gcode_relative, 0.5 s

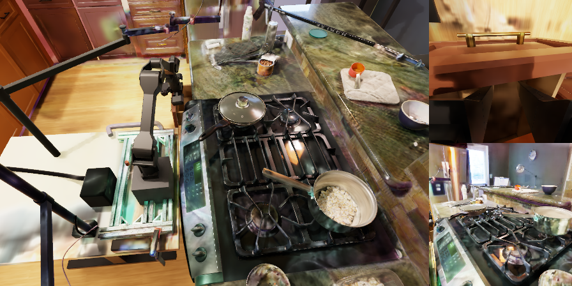R 521 -118 124, 24 -16 -96, 97 0 24, 33. Camera -496 -200 1019, 60 -6 -80, -10 -99 0

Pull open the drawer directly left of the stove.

G91 G1 X1.6 Y28.7 Z3.5 A5.1 B2.2 C1.7 S34.1
